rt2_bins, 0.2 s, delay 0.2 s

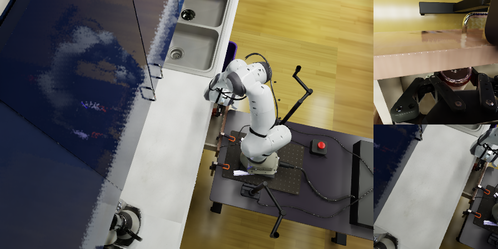R 258 -309 -108, 9 23 -97, -2 97 23, 58. Camera 271 525 1711, 9 -36 -93, -97 -24 0

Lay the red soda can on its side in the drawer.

0 128 129 125 128 130 129 205
